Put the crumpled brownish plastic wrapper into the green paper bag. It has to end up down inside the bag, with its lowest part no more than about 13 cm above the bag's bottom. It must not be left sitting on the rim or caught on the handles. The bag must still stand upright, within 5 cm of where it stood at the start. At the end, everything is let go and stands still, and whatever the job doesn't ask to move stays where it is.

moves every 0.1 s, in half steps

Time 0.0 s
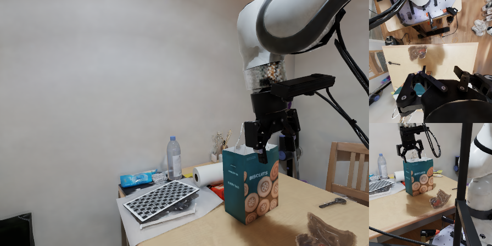C508 R554539356517599499409515462087e621438271

R514514509493494506465
R529526518488486511465
R557552538477474522469
R577572553467464533480
R597590567461456542490
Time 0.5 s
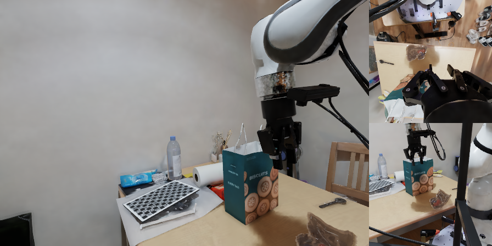C508 R563546360508599489414501449053e621438275

R607600577458452549500
R609604583460450555500
R607604585462448557500
R601602593467450559500
R598600598468450561500
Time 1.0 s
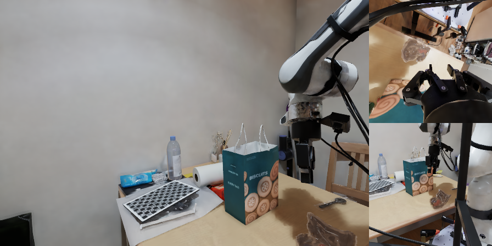C508 R585564372482591464439461431052e618441296

R593602605470450563500
R593606611471450567500
R588612615473454568500
R584616615474456572500
R566616603477462567500
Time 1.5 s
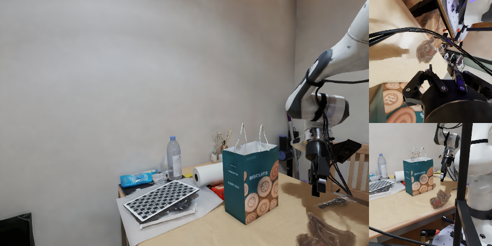C508 R604582386462572442480433429052e615459331

R548614589480466562500
R524598566486474551500
R507578548491482539500
R496544536496488526500
R493514531500492516500
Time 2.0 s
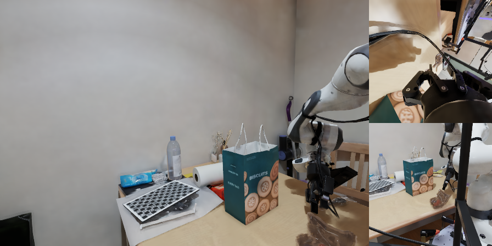C508 R610600393454556431506425434052e621483351

R492492527501496512500
R493484522502498508500
R496484517502500508500
R497488513499500506500
R498494509499500506500
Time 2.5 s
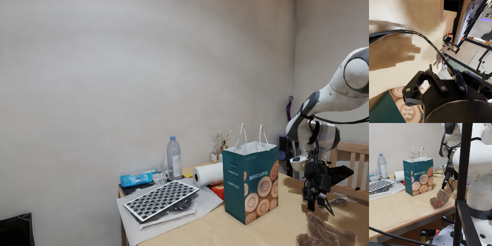C508 R609599395454556431509425434052e622486352

R499498506
R499504502
R498504500
hold
hold
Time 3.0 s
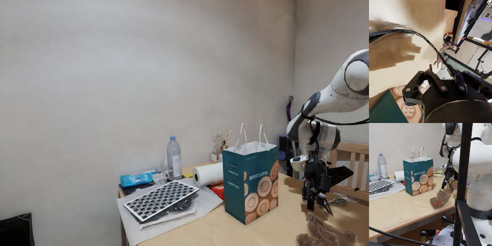C508 R609599396453554431510425434052e623487353

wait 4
R489506482
R479514464
R466528444
R456540430
R457540432
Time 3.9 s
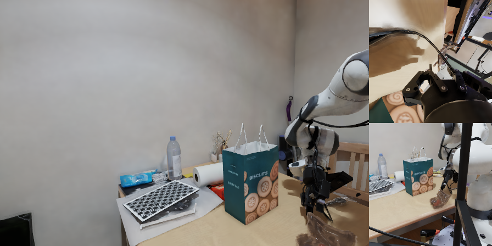C508 R605603391453553429511424436052e621487353

R464532437
R477514456505502497500
R489502472507502496500
R496494483508502498500
R499492488508502498500
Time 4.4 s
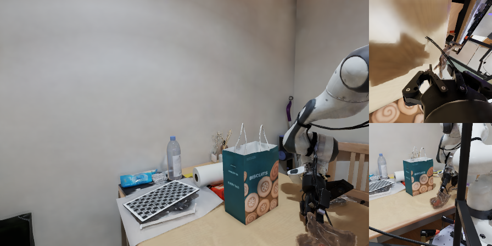C508 R601607385453553429511424436052e619485352

R499494488506502499500
R499496488506502499500
R499496486
R498498484
R497500486
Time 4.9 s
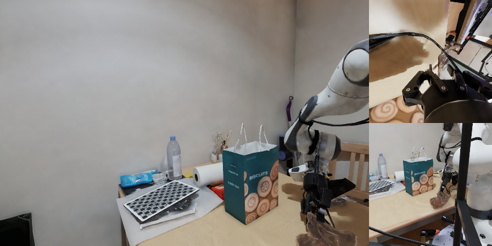C508 R601606385453555431510426434052e619482351

R498502492
R500504498
hold
R501502504
R501502504
R501502504
R501502504
R501502504
R501502504
R501502504
R501502504
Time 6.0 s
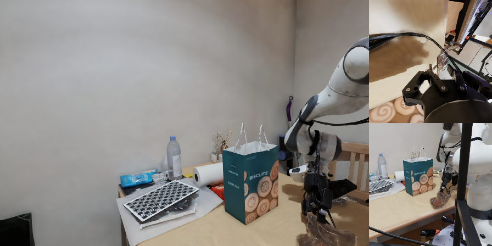C508 R601606383453555431510426434052e619481350

R501502504500500500460
R501502504500500500460
R501502504500500500460
R500502502500500500461
R500504502500500500472
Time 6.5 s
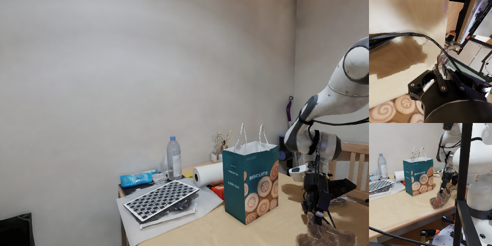C508 R601606384453555431510426434017e619481350

R500504500500500500481
R502504500498500500485
R502504500500500500486
R502504500500500498486
R502504501500500498487
R502504501
R502504501
R502504501
R502504501
R500482498502500500490
R497460497504498499490
R488414493514494499490
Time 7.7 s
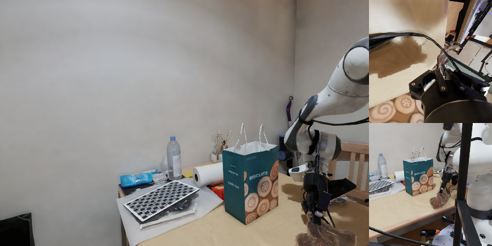C508 R601605384453555431511426433012e618479349

R480372486522488497490
R464332478540478496490
R451310467554468493489
R433304454560462494490
R421308445560460492490
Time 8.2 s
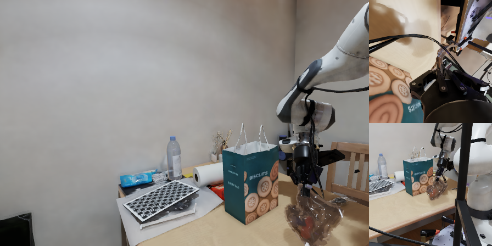C508 R593580389463572441519444419009e615460333

R414320443558460492490
R414334445553460491490
R414344453549464488490
R415352463544466487490
R414358476541466484490
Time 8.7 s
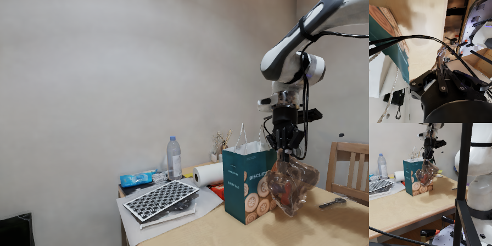C508 R574549387479589460538470413009e613444307

R414362486541464482490
R414362502540462480490
R412362519542460477490
R414364537541456474490
R418366551542452469490
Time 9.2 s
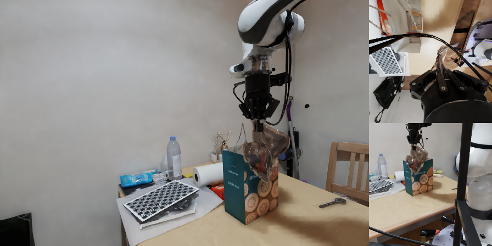C508 R555525391497599483559488420009e611441297

R429378573540448463490
R438390591539444458490
R462418604533448457490
R479442610527450458490
R501464597518462465490
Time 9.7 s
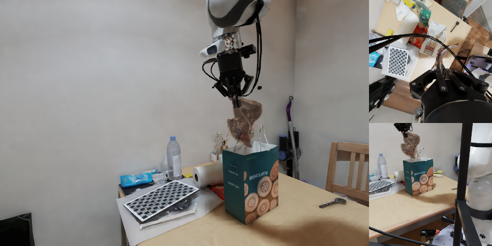C508 R545508408521597512579491440009e603444303

R515476579514470472490
R515480546505482480490
R513480519503488487490
R509480502500494492490
R509480494499496494490
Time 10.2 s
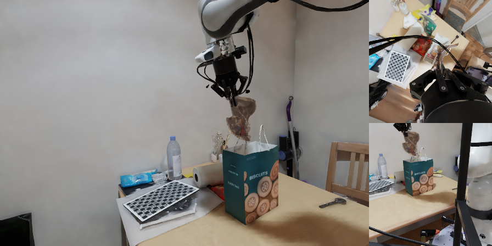C508 R546508417527594519583487446009e600447309

R510482489499496494490
R510482489499496494490
R508486490499496494490
R506490490
R502494493
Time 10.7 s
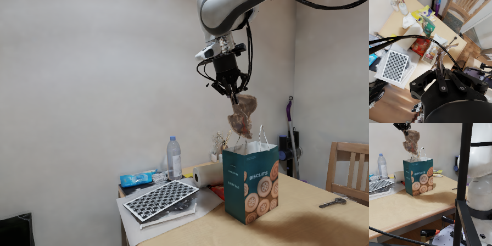C508 R546506416529594519584484448009e600447309

R503498495
R503498497
R503498497
hold
hold
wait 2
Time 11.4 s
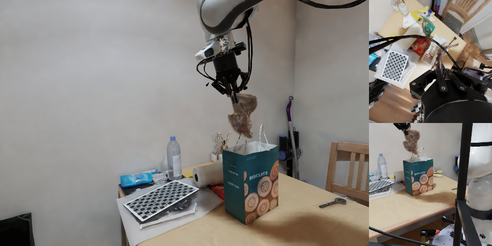C508 R547505416529594519584484448009e600447308

hold
R502504500
R502504500
R515520503
R527534508
R545558516
R557576523500502502490
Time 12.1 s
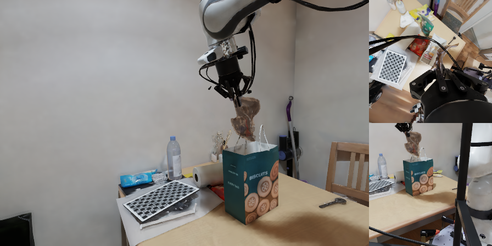C508 R550510417531594517583482448009e600447308

R562588526500502500490
R560596527498502499491
R550600527497502497491
R538602530497504495491
R521608534496506493491
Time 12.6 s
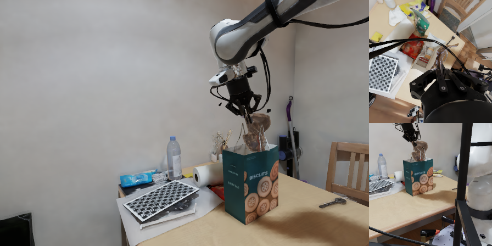C508 R561526420534593513581477447009e602447311

R508614539496508491491
R493618539497512497491
R484620537498516500491
R475614531500520510491
R467606525505522519491
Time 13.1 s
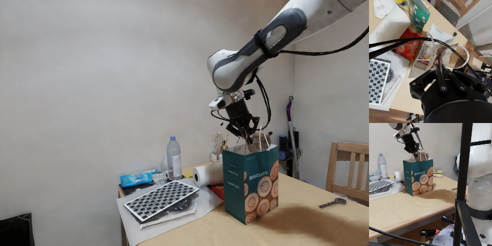C508 R562547422537593507578473444009e598453319

R464588519506522523491
R467574510504520526491
R470560503504518524491
R473552500504518524491
R477536499505514519491
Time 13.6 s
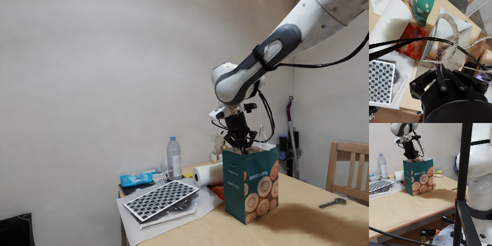C508 R558559423527596506576482437009e598455322

R482526500503512514491
R486514501502510510491
R486510501502508508491
R486508503502508508491
R486508503502508508491
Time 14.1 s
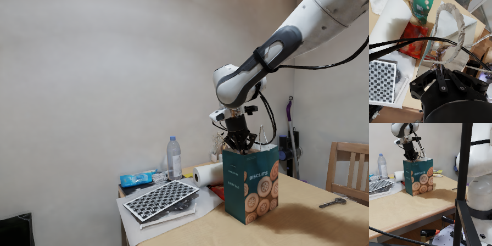C508 R557560423525597506575485436009e598455322

R488508503501506506491
R492506502
R496506501
R498504500
hold
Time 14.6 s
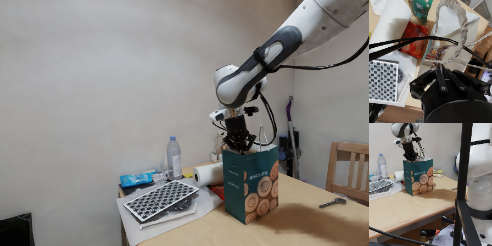C508 R556561423523597506574487434009e598455322

hold
R499500502500500500519
R499500502500500500519
R499500502500500500518
R499498502500500500508
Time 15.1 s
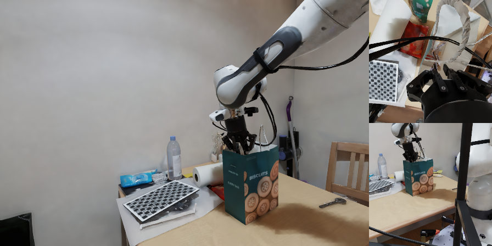C508 R556561423523597506574487434028e598455322

hold
hold
hold
hold
hold
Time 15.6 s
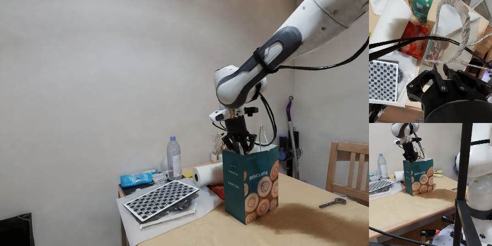C508 R556561423523597506574487434027e598455322

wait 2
R496482499
R493466498
R484436494
R480410486
R472384480
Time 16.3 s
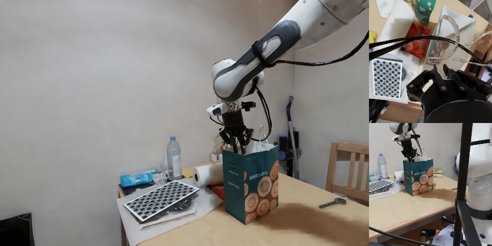C508 R552554424522597507574488433027e598455322

R467370475
R467378475
R470392477
R478418479
R486438483
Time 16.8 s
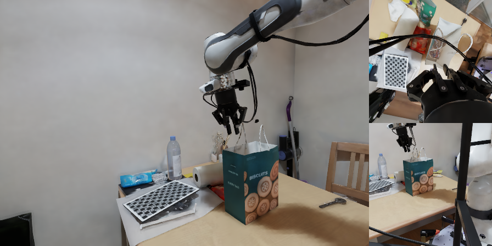C508 R546534422521597507574489433027e598453318

R494462485
R501478487
R503490489
R505494488
R503496489
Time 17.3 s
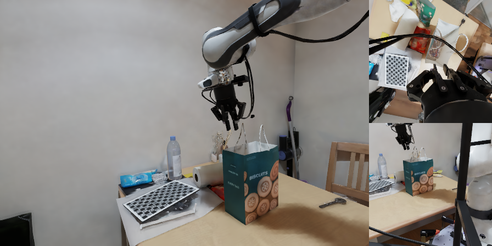C508 R545531421522597506574488433027e598453318

R502496491
R503496495
R504496499
R504498501
R504498501
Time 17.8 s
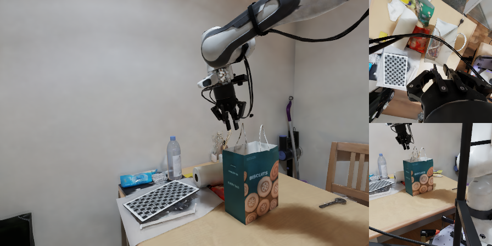C508 R545530420523597506573487433027e597453318

hold
hold
hold
hold
hold
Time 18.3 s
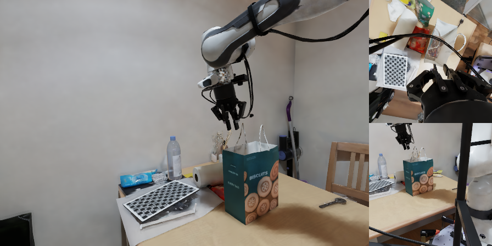C508 R545530421523597506573487433027e597453318

hold
hold
hold
hold
hold
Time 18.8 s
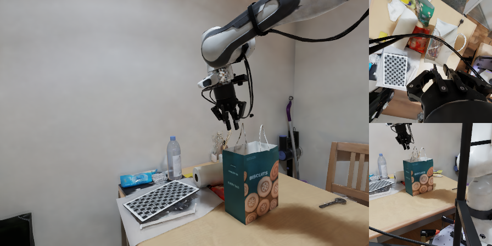C508 R545530421523597506574486434027e597453318

hold
hold
hold
hold
hold
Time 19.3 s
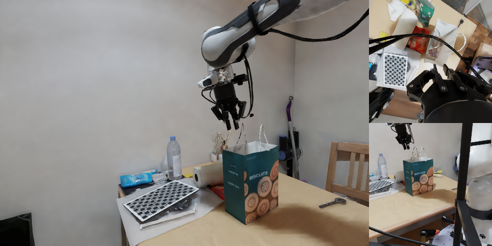C508 R545530421523597506574487434027e597453318

done
